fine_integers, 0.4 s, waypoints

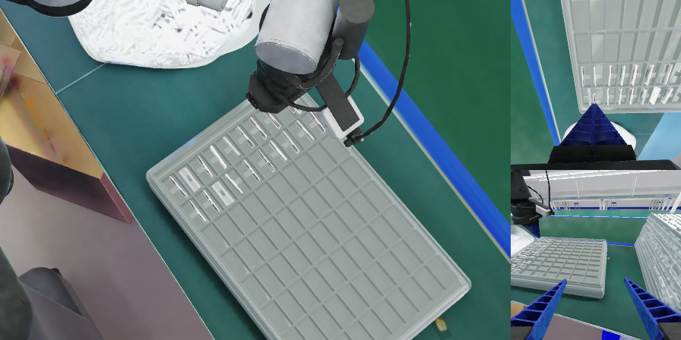R 234 -329 161, 93 23 -30, 23 -97 -2, 103. L 455 21 107, 1 1 -100, -100 -7 -1, 2. Camera 191 -297 1105, 17 25 -96, 83 -56 0
23409,-32915,16092,-24033,-2713,-17559,10340,45526,2064,10728,-22921,21314,-8,184

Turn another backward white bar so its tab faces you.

23409,-32915,16092,-24033,-2713,-17559,10340,45286,1882,10216,-22965,21387,-6,0
